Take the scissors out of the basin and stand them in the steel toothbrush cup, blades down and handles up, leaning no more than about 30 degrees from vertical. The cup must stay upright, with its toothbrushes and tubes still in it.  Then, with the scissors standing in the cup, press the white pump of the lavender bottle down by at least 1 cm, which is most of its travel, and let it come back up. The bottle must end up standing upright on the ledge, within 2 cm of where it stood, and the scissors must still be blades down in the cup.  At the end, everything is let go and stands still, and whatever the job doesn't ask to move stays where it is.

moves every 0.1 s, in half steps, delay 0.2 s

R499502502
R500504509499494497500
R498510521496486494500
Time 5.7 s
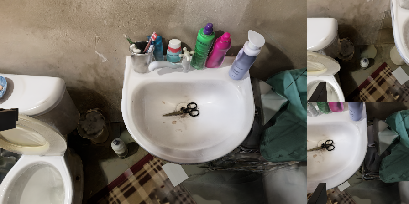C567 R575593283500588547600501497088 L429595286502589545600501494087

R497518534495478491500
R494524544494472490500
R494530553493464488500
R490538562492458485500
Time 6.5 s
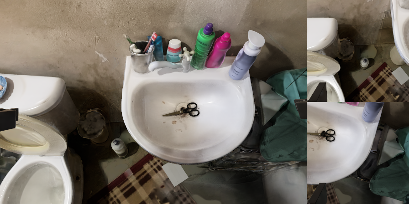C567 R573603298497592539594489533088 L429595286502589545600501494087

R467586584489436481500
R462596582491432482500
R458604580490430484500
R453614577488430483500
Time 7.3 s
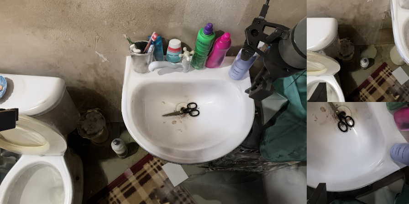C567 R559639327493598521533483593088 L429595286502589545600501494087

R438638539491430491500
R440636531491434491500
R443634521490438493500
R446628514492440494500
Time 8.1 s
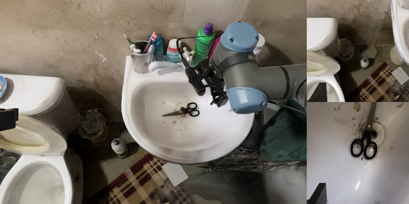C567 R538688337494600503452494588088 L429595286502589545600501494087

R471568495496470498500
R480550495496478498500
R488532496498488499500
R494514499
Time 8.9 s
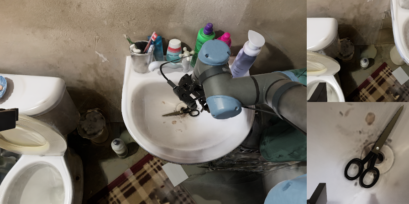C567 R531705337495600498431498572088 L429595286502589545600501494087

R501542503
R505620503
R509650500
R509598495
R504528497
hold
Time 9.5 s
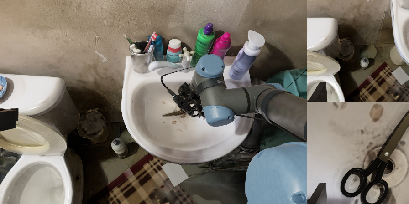C567 R532723337495600498431498572088 L429595286502589545600501494087

hold
hold
R502502501498500499483
R504506502498500499483
R503506504500500500483
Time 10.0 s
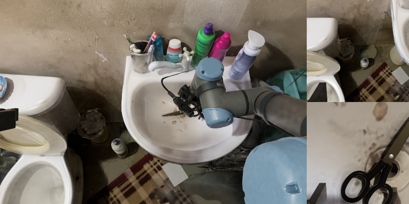C567 R532725337495600498431498572088 L429595286502589545600501494087

R503508504
R503508504
R504510502
R503506504
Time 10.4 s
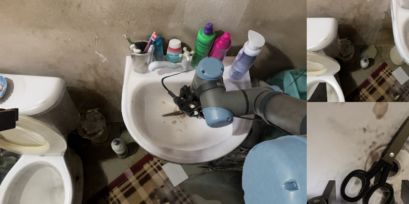C567 R533726337495600498431498572071 L429595286502589545600501494087

R501506503
R501506503
R499506502
R499506502
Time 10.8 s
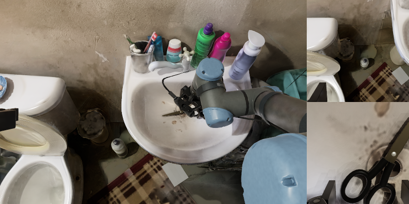C567 R533727337495600497431498572071 L429595286502589545600501494087

R499506502
R500506500
R500506500
R500506500
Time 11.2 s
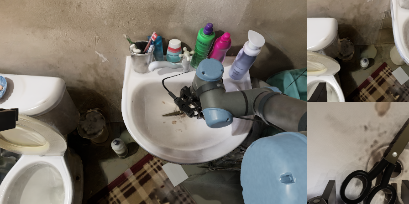C567 R533728337495600497431498572071 L429595286502589545600501494087

R500506500
R500506500
R500506500
R500506500
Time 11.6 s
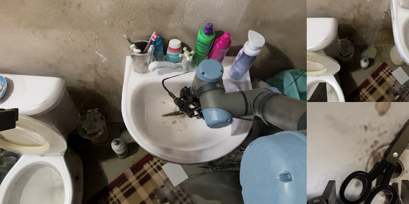C567 R533729337495600498431498572071 L429595286502589545600501494087

R500500500
hold
R500498500
hold
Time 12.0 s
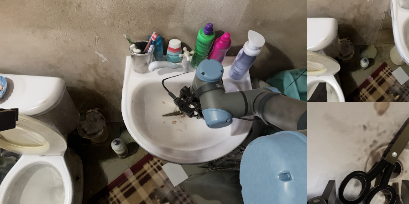C567 R533729338495600498431498572071 L429595286502589545600501494087

R500498500500500500460
R499498502502500501460
R499498502500500500460
R500498500500500500460
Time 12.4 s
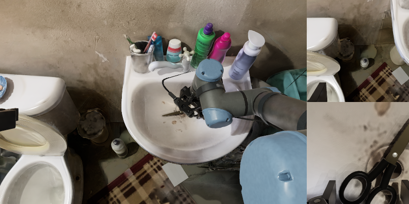C567 R533729338495600497431498572065 L429595286502589545600501494087

R499498502500500500460
R500498500500500500460
hold
hold
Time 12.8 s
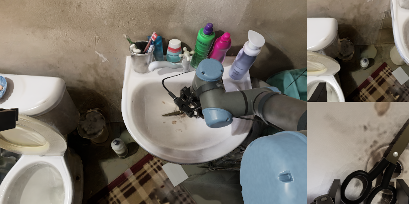C567 R533729338495600497431498572061 L429595286502589545600501494087

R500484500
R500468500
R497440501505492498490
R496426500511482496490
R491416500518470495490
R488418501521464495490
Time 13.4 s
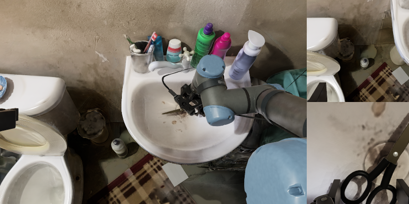C567 R533722338496600499429497570061 L429595286502589545600501494087

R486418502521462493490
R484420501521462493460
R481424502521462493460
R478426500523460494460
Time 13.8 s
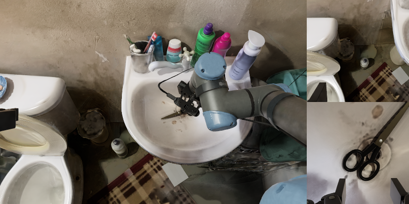C567 R531706338498599511415493552046 L429595286502589545600501494087

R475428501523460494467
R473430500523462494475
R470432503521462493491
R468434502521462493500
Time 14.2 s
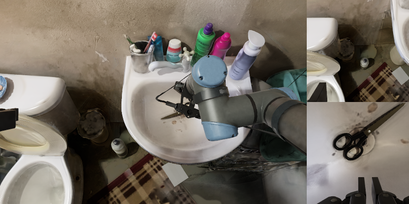C567 R526693339497597525405490528005 L429595286502589545600501494087

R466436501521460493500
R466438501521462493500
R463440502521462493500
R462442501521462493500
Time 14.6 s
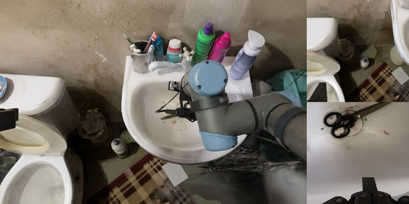C567 R521680339494593537400492503001 L429595286502589545600501494087

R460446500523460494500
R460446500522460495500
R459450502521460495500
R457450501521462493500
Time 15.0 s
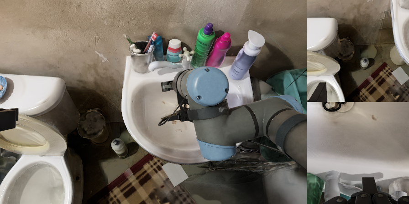C567 R514670339487587548403498477001 L429595286502589545600501494087

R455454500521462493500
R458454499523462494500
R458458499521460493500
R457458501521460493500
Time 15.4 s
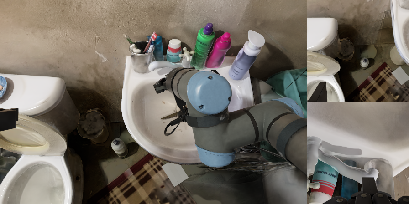C567 R506661340478580555411507455001 L429595286502589545600501494087

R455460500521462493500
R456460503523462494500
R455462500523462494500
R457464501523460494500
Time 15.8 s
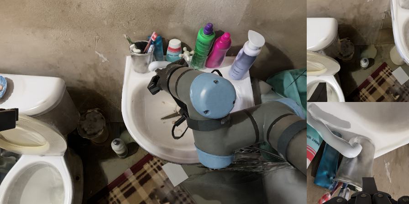C567 R498653340467573559426518436001 L429595286502589545600501494087

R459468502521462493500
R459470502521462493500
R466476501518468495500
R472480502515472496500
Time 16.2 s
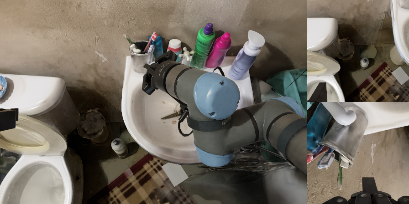C567 R490646340455566560445532423001 L429595286502589545600501494087

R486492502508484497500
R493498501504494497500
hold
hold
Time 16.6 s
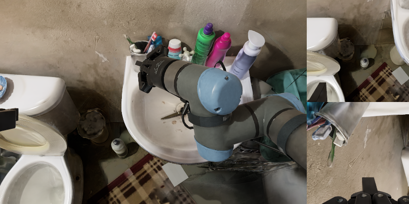C567 R485643340447562558458539419001 L429595286502589545600501494087

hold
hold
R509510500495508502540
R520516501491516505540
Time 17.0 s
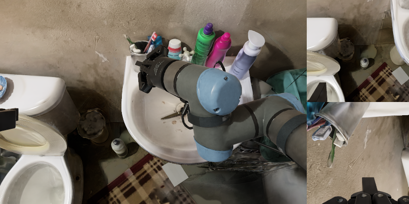C567 R485643340448563558457540419001 L429595286502589545600501494087

R527522500486524506540
R527520500486524506540
R528520498486524506540
R519514498491516505531
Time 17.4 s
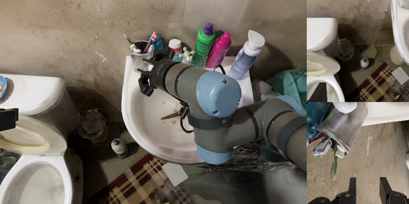C567 R489646340452565559448533421033 L429595286502589545600501494087

R519514498491518505519
R521516499491520505506
R526522497488524505500
R519516498491516505500
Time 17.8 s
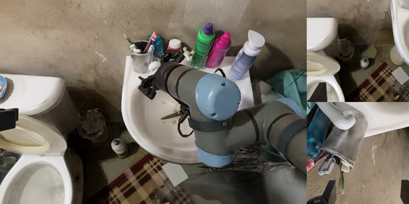C567 R493649340457567560438526426070 L429595286502589545600501494087

R519516498489518504500
R521518499489520504500
R525522499487524505500
R519516498491516505500
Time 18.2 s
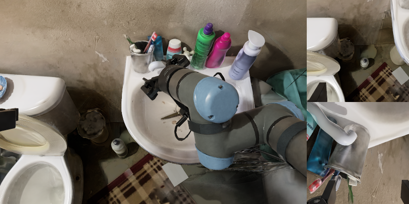C567 R496652340463570560428519433071 L429595286502589545600501494087

R519520498491516505500
R521522499491520505500
R525526499487524505500
R519520498489518504500
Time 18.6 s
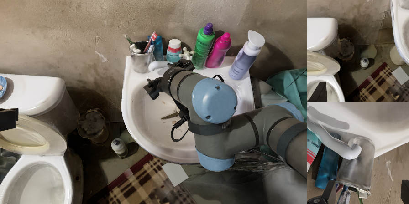C567 R500656340468573560420513441071 L429595286502589545600501494087

R519520498489516504500
R520520501491520505500
R523528498487524505500
R519522498489518504500
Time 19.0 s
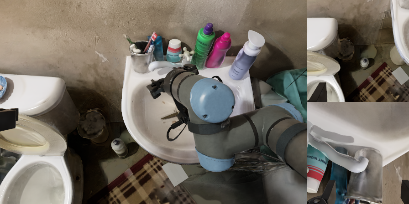C567 R503659340473576559413507451071 L429595286502589545600501494087

R517522497489516504500
R520522501491518505500
R522528500488524505500
R518522500491520505500
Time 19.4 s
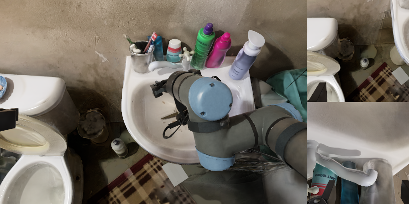C567 R507664339478580556408502462071 L429595286502589545600501494087

R518524500489518504500
R518524500488518505500
R521528499488522505500
R516522499491520505500
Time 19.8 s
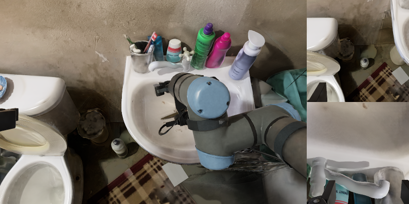C567 R510668339483583553404497474071 L429595286502589545600501494087

R516524499491518505500
R516526499488518505500
R520530501488522505500
R515524501489520504500
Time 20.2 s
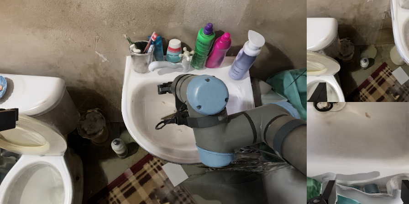C567 R513673339486586549401492486071 L429595286502589545600501494087

R515524501489518504500
R516526499489518504500
R518530500488520505500
R514528498491520505500
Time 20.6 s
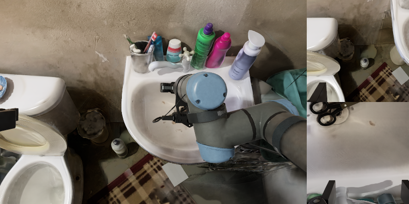C567 R516677338490589545401489499071 L429595286502589545600501494087

R513526500491520505500
R513528500489520504500
R515530501488520505500
R515528501488518505500
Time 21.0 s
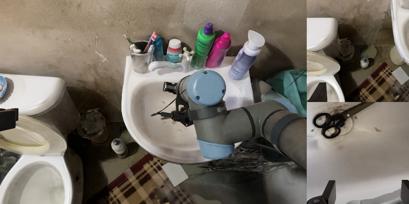C567 R519683338492591540402486513071 L429595286502589545600501494087

R513528497488518505500
R512528499489520504500
R512532499489522504500
R513530500491520505500
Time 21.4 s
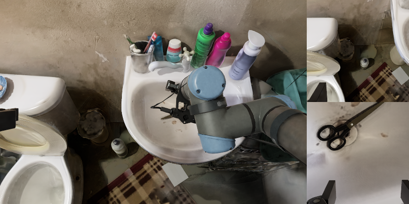C567 R521688338494594534405485525071 L429595286502589545600501494087

R512530499488518505500
R512530499488518505500
R509532500488520505500
R509530500491520505500
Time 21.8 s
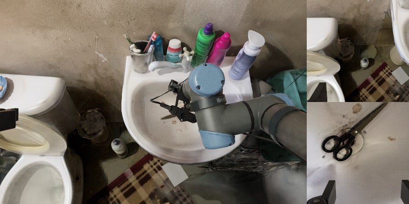C567 R523693338495596528409484538071 L429595286502589545600501494087

R509530500491520505500
R509530500489520504500
R509532500488520505500
R507532499488518505500
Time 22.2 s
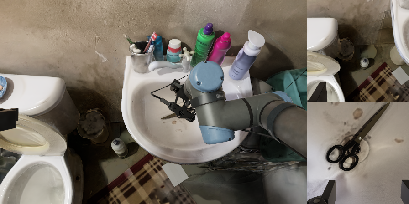C567 R525699337496597523415484550071 L429595286502589545600501494087

R507532499488518505500
R507532499489520504500
R507532499489520504500
R507532499491520505500
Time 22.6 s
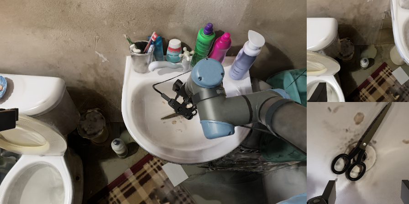C567 R526705337495599516422486561071 L429595286502589545600501494087

R504532500490518506500
R504532500489518504500
R503530499489518504500
R503528499491516505500
